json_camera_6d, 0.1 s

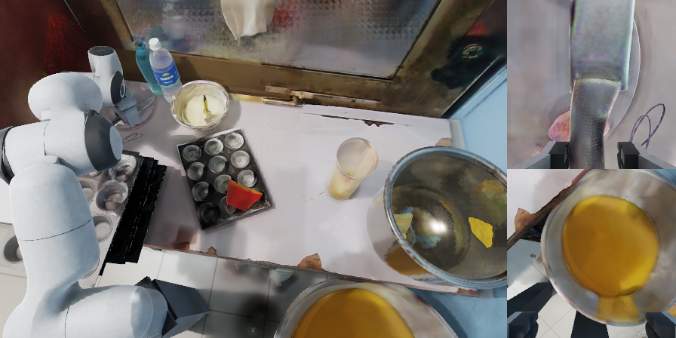R 205 428 518, 1 43 90, 63 70 -34, 78. L -501 -198 1092, -16 56 81, 71 63 -30, 35. Camera 966, 0 -42 -91
{"right": {"position": [0.205, 0.428, 0.518], "rotation": [0.779, -0.569, 0.264, 0.627, 0.700, -0.343], "gripper": 0.078}, "left": {"position": [-0.501, -0.198, 1.092], "rotation": [0.681, -0.534, 0.501, 0.715, 0.634, -0.295], "gripper": 0.035}}

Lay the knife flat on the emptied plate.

{"right": {"position": [0.205, 0.428, 0.518], "rotation": [0.779, -0.569, 0.264, 0.627, 0.700, -0.343], "gripper": 0.078}, "left": {"position": [-0.524, -0.236, 1.109], "rotation": [0.822, -0.366, 0.435, 0.531, 0.768, -0.358], "gripper": 0.028}}
